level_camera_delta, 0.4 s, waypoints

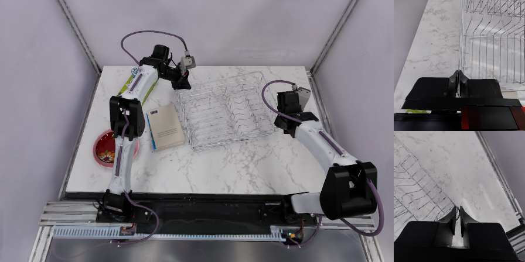R 338 791 502, 37 70 62, 87 -2 -49, 7. L -48 811 713, 80 57 18, 23 -2 -97, 4. Camera 928, -1 86 51, 100 2 0

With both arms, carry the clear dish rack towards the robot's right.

R496501499504508500493 L501482506502503493496
